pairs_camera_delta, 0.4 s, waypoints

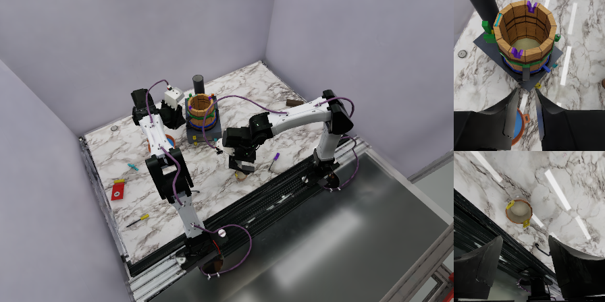R 74 50 951, -26 47 84, 5 -87 50, 79. L -190 -137 960, 56 -30 77, 77 54 -35, 28. Camera 940, 0 -53 -85

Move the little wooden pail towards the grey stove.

R: position x=-3 y=+20 z=+11 rotation rx=-2.0 ry=-1.2 rz=-2.1 grip=+1 | L: position x=+0 y=+0 z=+0 rotation rx=-0.3 ry=-0.3 rz=+0.3 grip=+1
